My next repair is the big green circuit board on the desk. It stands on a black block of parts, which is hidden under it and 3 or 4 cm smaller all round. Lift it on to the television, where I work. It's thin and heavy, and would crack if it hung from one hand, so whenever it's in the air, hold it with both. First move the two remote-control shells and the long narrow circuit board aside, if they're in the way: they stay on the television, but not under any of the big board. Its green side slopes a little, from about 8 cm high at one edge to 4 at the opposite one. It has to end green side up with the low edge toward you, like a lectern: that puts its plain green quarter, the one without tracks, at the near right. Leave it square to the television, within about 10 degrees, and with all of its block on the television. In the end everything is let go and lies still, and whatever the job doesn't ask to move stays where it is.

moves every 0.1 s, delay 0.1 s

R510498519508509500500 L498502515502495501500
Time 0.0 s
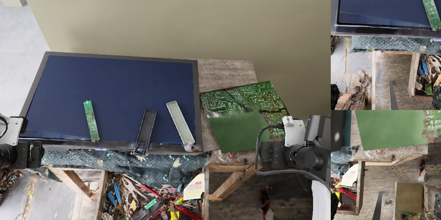C559 R590666317500588547600499502094 L412666313499589546600501500094

R521497538515518501500 L497504530503489501500
R533500553522527503492 L502510548505486501487
R541501562526533504492 L508514560506484500487
R547504563529536506487 L516517566507483500483
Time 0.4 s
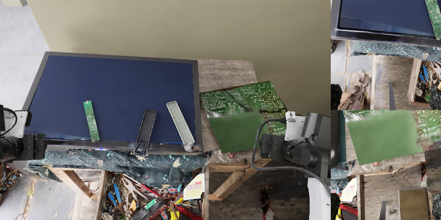C559 R593668324504585553600501492091 L412669319496589545600502505089

R551504563532538507491 L521521568508482500490
R552504557534538509488 L527523566510482500486
R553502552536538509493 L530522565512482499491
R552499545537537510490 L534523560512483499491
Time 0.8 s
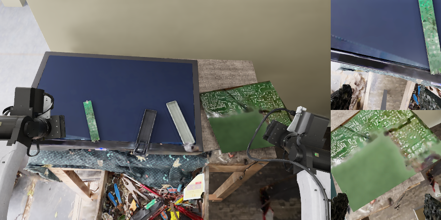C559 R605678341520573566589515457073 L421680340489588546598503518066

R551497539539536510493 L536528558512484498495
R550495532540534511490 L537531552511487498500
R549494525542533511493 L537531548511488498500
R548492518543531512490 L530530539510491499500
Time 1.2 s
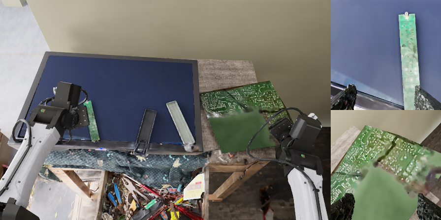C559 R616685349533559573571536439063 L432691355485586549596502526059

R546491513544529512493 L524530533508493499500
R544489506546528512490 L512526523504495500500
R542488501547526511493 L505524516502496501500
R539487494548524511500 L501516509501497501500
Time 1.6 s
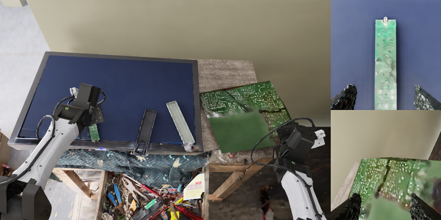C559 R627692352548542577545563437050 L440702364483584552595501531059

R538485489549523510500 L501508505
R537485484551521509500 L501503504
R536486480551519509500 L501503503
R537499480547516507500 L501503503
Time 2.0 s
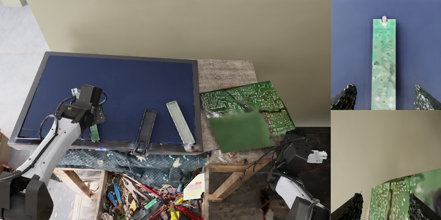C559 R638700349563521575518590459047 L440705366482584552595501531059

R538508480543514505500 L500503502
R534520487531510503500 L501504502
R529526492521507501500 L501503501
R522519497513505499500 L501503500
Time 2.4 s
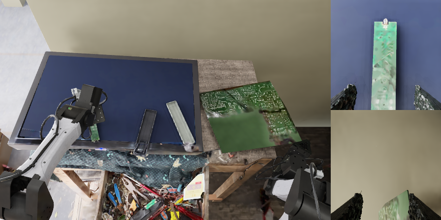C559 R648712345571511570504598481047 L440705366481583552594501533059

R518514502508503499500
R513497505507502497500
R510488504507501496500
R507486503507501496500
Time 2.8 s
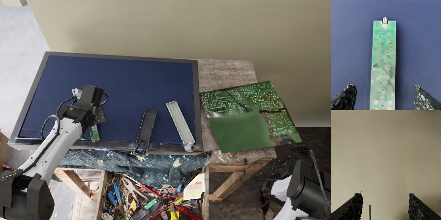C559 R653724344574512567500599483047 L440706366480583552594501533059

R506487502506501497500
R506489502505501497500
R506490502505501498500
R505492502504500498500
